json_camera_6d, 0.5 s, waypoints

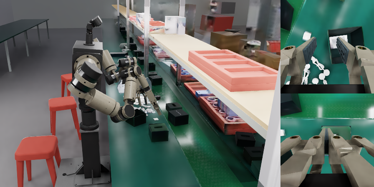R 121 123 1709, 43 82 37, 14 34 -93, 0. L 22 73 1921, 21 98 -2, -86 17 -49, 41. Camera 858, 0 -94 -34
{"right": {"position": [0.121, 0.123, 1.709], "rotation": [0.889, -0.456, -0.033, 0.141, 0.342, -0.929], "gripper": 0.000}, "left": {"position": [0.022, 0.073, 1.921], "rotation": [0.475, -0.114, -0.872, -0.855, 0.172, -0.489], "gripper": 0.041}}

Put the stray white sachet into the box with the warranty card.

{"right": {"position": [0.121, 0.122, 1.709], "rotation": [0.890, -0.455, -0.032, 0.138, 0.336, -0.932], "gripper": 0.000}, "left": {"position": [0.050, 0.049, 1.907], "rotation": [0.361, -0.147, -0.921, -0.915, 0.134, -0.380], "gripper": 0.042}}
